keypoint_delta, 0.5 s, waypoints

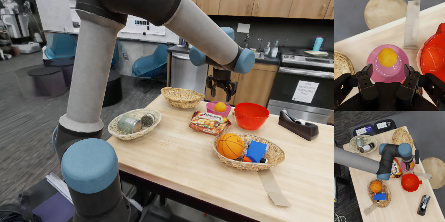R 258 367 820, 14 98 15, 72 0 -69, 66. Camera 467, 1 48 88, 100 -2 0

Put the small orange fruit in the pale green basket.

R509559508487500501505500508
